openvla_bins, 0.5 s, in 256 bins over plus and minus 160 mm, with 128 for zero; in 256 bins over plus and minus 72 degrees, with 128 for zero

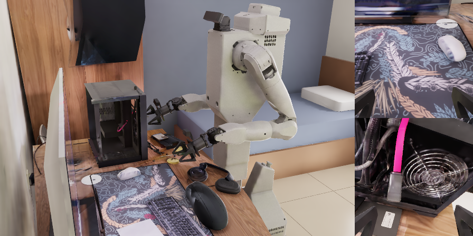R -184 4 2139, -89 43 -16, -41 -59 70, 89. L 3 186 1698, -86 47 -20, -36 -28 89, 89. Camera 883, 0 -94 -34

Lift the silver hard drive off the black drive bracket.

157 117 134 130 124 123 253 130 119 143 127 149 124 252
